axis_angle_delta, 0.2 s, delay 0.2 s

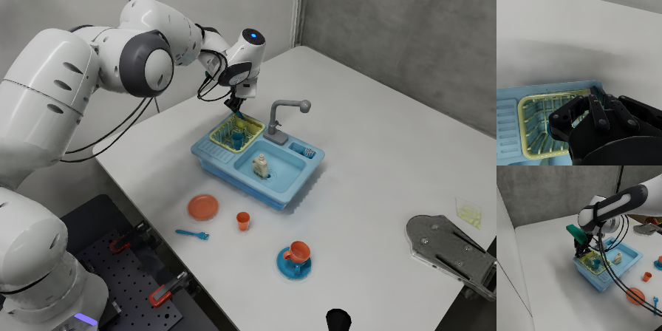R 733 288 134, 6 33 -94, 99 10 10, 14. Camera 98 -436 878, 47 48 -74, 72 -69 1

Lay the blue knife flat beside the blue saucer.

position: -2.1 -2.1 8.3; rotation: -0.75 0.28 -0.60 4.0; gripper: 0.0
